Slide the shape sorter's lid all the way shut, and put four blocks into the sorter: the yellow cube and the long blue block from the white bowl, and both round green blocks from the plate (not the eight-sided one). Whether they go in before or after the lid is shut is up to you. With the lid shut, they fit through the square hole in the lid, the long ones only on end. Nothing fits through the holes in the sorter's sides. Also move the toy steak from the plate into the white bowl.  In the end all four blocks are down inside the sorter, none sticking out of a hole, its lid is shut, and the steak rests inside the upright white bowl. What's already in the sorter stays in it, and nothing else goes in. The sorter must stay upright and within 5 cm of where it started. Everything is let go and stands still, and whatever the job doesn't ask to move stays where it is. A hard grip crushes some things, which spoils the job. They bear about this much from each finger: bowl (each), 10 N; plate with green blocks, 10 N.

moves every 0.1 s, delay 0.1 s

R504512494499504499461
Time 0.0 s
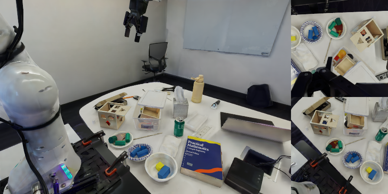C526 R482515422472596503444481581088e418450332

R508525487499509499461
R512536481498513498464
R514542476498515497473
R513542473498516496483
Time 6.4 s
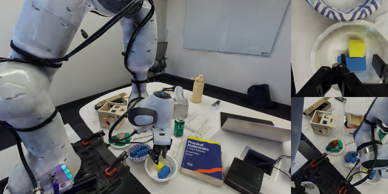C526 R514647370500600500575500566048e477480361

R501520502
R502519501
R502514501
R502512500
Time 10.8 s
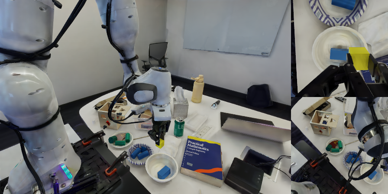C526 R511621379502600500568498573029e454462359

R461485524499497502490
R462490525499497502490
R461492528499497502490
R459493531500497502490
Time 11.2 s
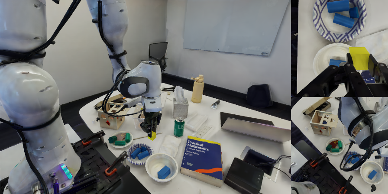C526 R503619388501600500564499577029e448459360

R459493533500497501490
R459493532500497501490
R459493533500497501490
R459493533500497501490
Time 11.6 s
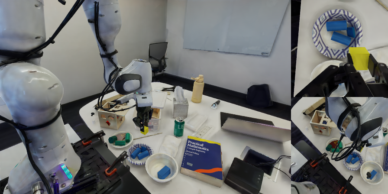C526 R493619399501600500560499580029e444459363

R461493532500497501490
R461493532499496501490
R462493532499496501490
R463493533499497501490
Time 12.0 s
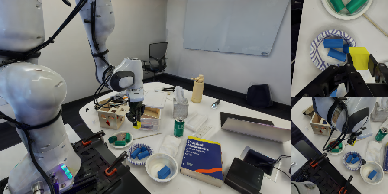C526 R483619409501600501555499583029e440459366

R464493534499497501490
R464494535499497501490
R466495534499497501490
R466496534498496501490
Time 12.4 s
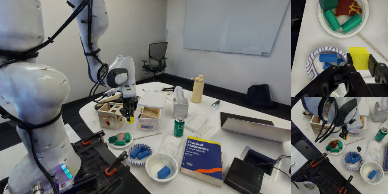C526 R473618420501600502551498586029e436459368

R466498534498496500490
R467499534497496500490
R466501535497497500490
R466501535497497500490
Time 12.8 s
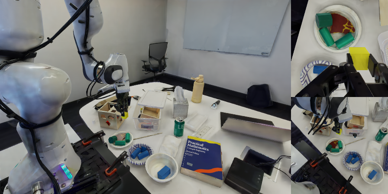C526 R463617431501600502545498589029e433460371

R468502535497497500490
R468502535497496500490
R468502535497496500490
R476502526497498500490
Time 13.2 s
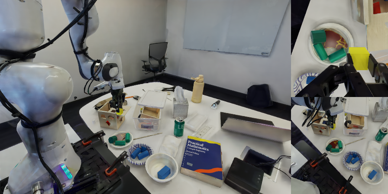C526 R454617442500600502540498591029e430461375

R475502526497498500490
R474501527497498500490
R471501531498497500490
R468501534498496499490
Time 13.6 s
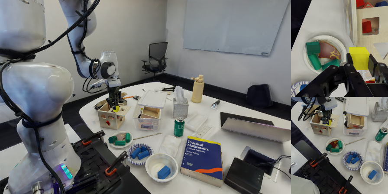C526 R447617451499600502537498593029e427464379

R467501535497496499490
R467502535497496499490
R467503535497497499490
R468504535497497499490
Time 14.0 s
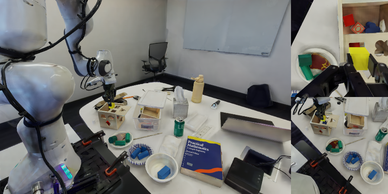C526 R437617461499600503531498595029e425466384

R470509534497497499490
R471513533497498498490
R480514523497500498490
R488513513497501498490
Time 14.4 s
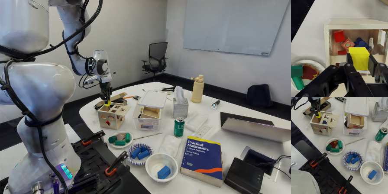C526 R428619471499600502527498596029e422470389

R495511505497501498490
R498508501497501498490
R499506500
R499506500
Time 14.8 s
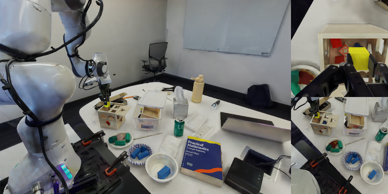C526 R428623472499600501527499596029e421473392

R499506500
R499507500
R499511500
R499514501
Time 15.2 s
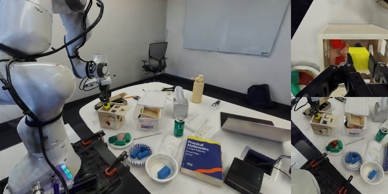C526 R428625472499600500527500596029e421475394

R499517501
R498519502
R498519502
R498517503
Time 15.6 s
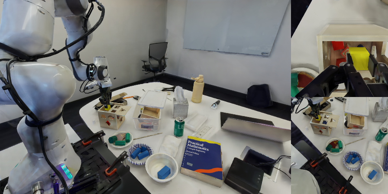C526 R428630471499600500527500596030e421477396

R498514503
R497509503
R497507503
R497507503
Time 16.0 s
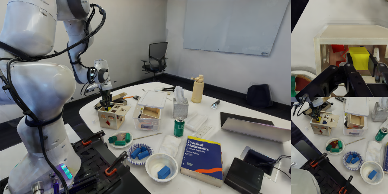C526 R428634472499600500527500596030e421480398

R497508503
R497509502
R497507502
R497504502
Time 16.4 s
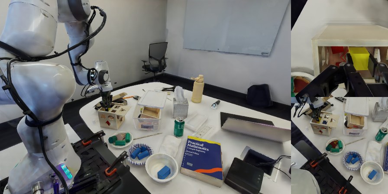C526 R428636472500600500527500596030e421481399

R497501502
R497500502
R497500502
R497500501
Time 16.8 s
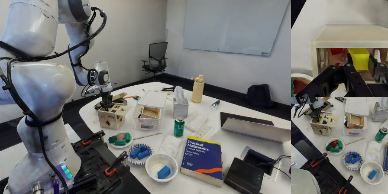C526 R428636472500600500528500596030e421482400

hold
hold
R502500499
R503500499
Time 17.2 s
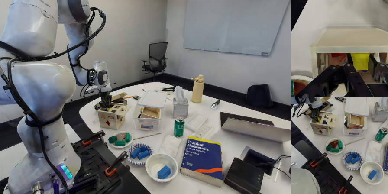C526 R427636472500600500528500596030e421482400

R503500499
hold
hold
hold
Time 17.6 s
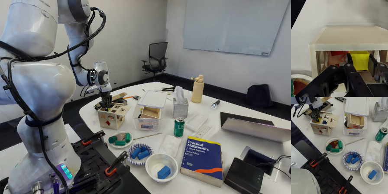C526 R427636472501600500528500596030e421482400

hold
R500500499500500501518
R500500499500500501518
R500500499500500501518
R500500499500500501511
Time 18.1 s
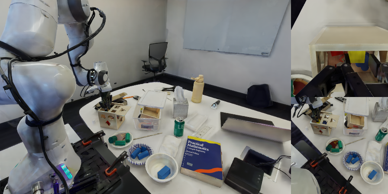C526 R427636472501600500528500596046e421482400

hold
hold
hold
hold
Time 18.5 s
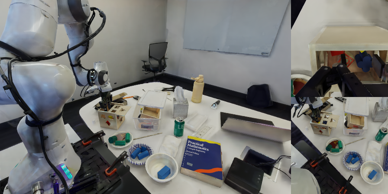C526 R428636472501600500528500596048e421482400

hold
R498500499
R498499499
hold
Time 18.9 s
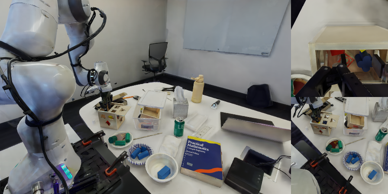C526 R427636472500600500529500596048e421482400

R499483499
R500466499
R506455492500498500500
R512449483499496500500
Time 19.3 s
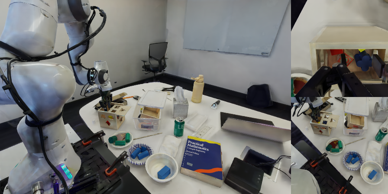C526 R427632473500600500528500596048e422479398

R521460469499493499500
R528474459498491499500
R532486453498490498500
R533492452498489498500
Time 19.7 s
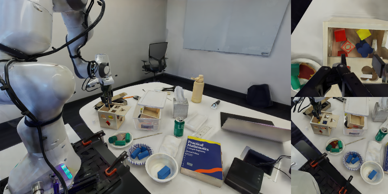C526 R434624466499600498520502598048e424472391

R533493455498489498500
R532492458499489498500
R532491459500489497500
R532491460501488497500
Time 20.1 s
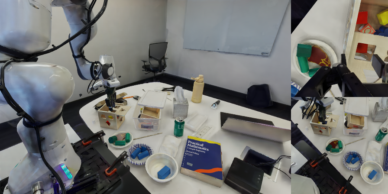C526 R443624453500600494510506599048e428469386

R532491460501488497500
R532492459501488498500
R532492460500488498500
R532492460500488498500
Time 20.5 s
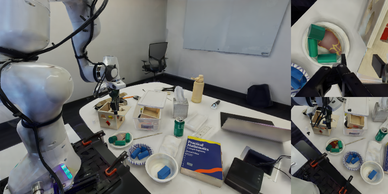C526 R452624442501600492498508600048e431466382

R532491461500488498500
R531491461501489498500
R531491461501489498500
R530492461501488498500
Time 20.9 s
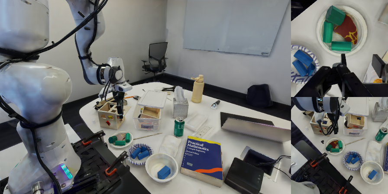C526 R462624430502599490488510599048e435464378

R530492462501488498500
R530492462501488498500
R530492462501488498500
R530492462500489498500
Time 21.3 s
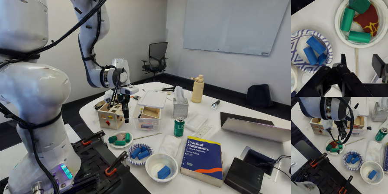C526 R471624419504599488476512596048e438463374

R530492463500489498500
R530492464501488498500
R530493464501488498500
R529493464501488498500
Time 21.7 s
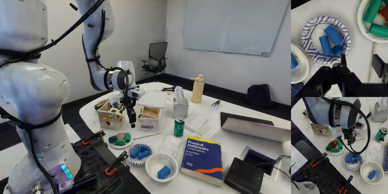C526 R481624407506599487466515593048e441462371

R529494464501489498500
R528495465501489498500
R528496465501488498500
R528497465501488498500
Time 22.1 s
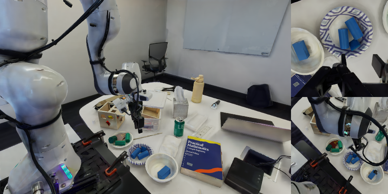C526 R490624396508599485456517588048e445461368

R529499465501488498500
R529501466501488498500
R529505466500488499500
R529508466500488499500
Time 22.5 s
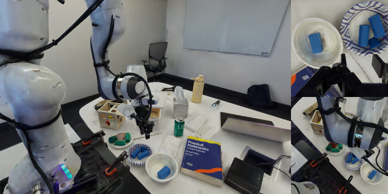C526 R499624384510598485447518583048e449462365

R530512467500488498500
R532514468500488498500
R532519470499488498500
R533522471499488498500
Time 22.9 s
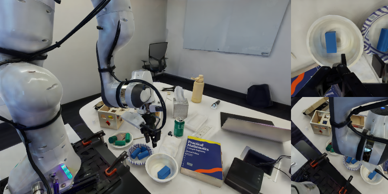C526 R506628373511598485438519576048e455465365

R526517482499491498500
R523520485500491498500
R521521490500491497500
R520522490500492497500
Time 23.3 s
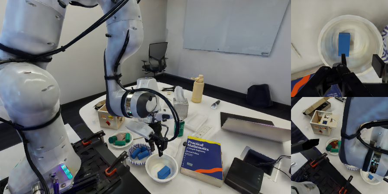C526 R511633367513598485432520571048e462470369

R516517493500494498500
R514516496500495498500
R512514499501496498500
R511512500501497498500
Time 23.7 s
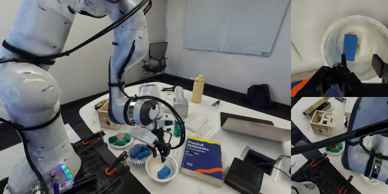C526 R513639364514598484430521568048e466476373

R510511499501497498500
R510510500501498498500
R510509500502498498500
R510509500502498498500
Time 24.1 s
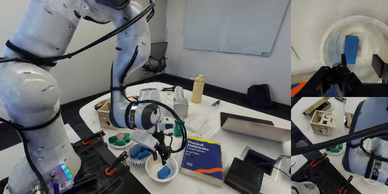C526 R514642364514598484429521567048e468480375

R510508500502499498500
R509505501
R508503502
R508500503
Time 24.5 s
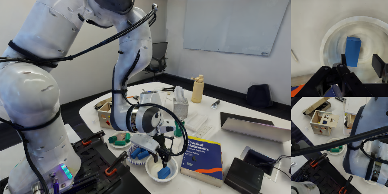C526 R514645363514598484428521566048e470482377

R507499504
R507498504
R507498504
R506499502
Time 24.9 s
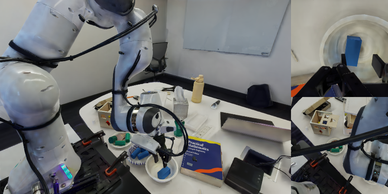C526 R515645363515598485428521566048e470483377

R504499501
hold
hold
hold
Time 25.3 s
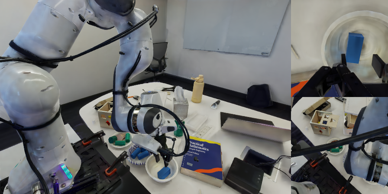C526 R516645364516598486428521566048e470483377

hold
hold
R501506499501503501500
R502512498502506502500
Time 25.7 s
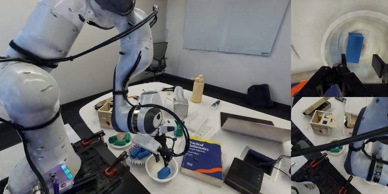C526 R517645364516598486429521567048e471484376

R503518497503509503500
R504522497503510504500
R504522498502507503500
R503521499501504502500
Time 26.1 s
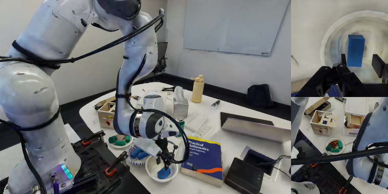C526 R518649362512599488434517573048e475486373

R501515501
R500514503
R499513504
R500511504
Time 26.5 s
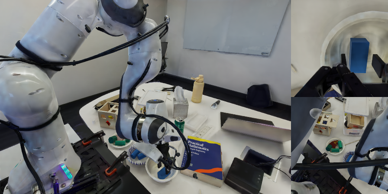C526 R518653361511599488435517574048e479490373

R500511503
R500511503
R500511503
R500510503
